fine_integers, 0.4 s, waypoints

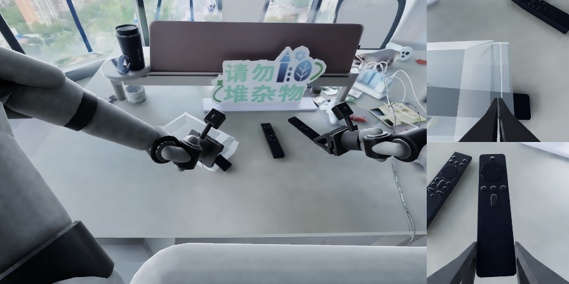R 559 -303 68, 68 37 -64, 48 -88 0, 37. L 497 43 78, 59 -48 -64, -64 -77 -1, 1. Base. Camera 62 59 546, 70 -1 -71, 1 -100 2
55875,-30304,6802,-25835,-6556,-12134,3661,49722,4344,7844,24641,-8935,11542,105,0,0,0

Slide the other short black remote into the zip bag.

51161,-26647,6419,-24996,-8041,-11854,0,49728,4341,7877,24642,-8934,11544,0,0,0,2
